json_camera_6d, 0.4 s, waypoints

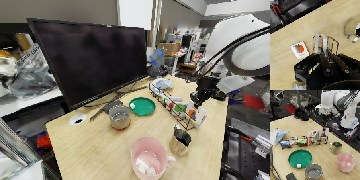R 310 76 465, 4 85 53, -93 23 -29, 12. Camera 444, 1 -86 -51
{"arm": {"position": [0.310, 0.076, 0.465], "rotation": [0.363, 0.483, -0.797, -0.931, 0.227, -0.286], "gripper": 0.012}}

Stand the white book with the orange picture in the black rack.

{"arm": {"position": [0.303, 0.099, 0.483], "rotation": [0.356, 0.487, -0.798, -0.934, 0.205, -0.291], "gripper": 0.000}}
